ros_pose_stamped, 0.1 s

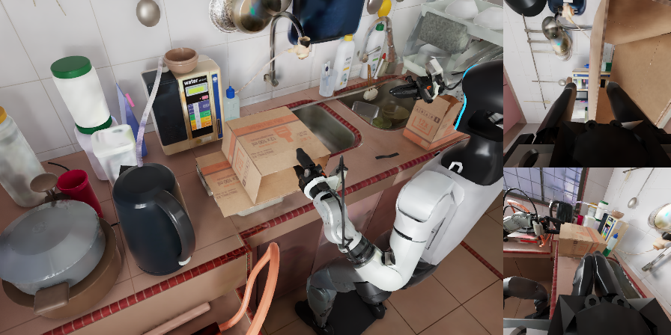R 267 -132 294, 49 87 -7, 84 -45 29, 0. L 288 191 194, 96 -27 1, 0 -4 -100, 46. Camera -125 648 747, 58 -43 -69, -59 -81 0
right_pose: {position: {x: 0.2666, y: -0.1321, z: 0.2941}, orientation: {x: -0.571, y: -0.459, z: -0.632, w: 0.253}}
right_gripper: {position: 0.0000}
left_pose: {position: {x: 0.2881, y: 0.1912, z: 0.1942}, orientation: {x: -0.434, y: 0.552, z: -0.574, w: 0.421}}
left_gripper: {position: 0.0460}

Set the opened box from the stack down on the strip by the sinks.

right_pose: {position: {x: 0.2666, y: -0.1320, z: 0.2943}, orientation: {x: -0.571, y: -0.459, z: -0.632, w: 0.253}}
left_pose: {position: {x: 0.3236, y: 0.1853, z: 0.1919}, orientation: {x: -0.450, y: 0.550, z: -0.546, w: 0.443}}
left_gripper: {position: 0.0304}
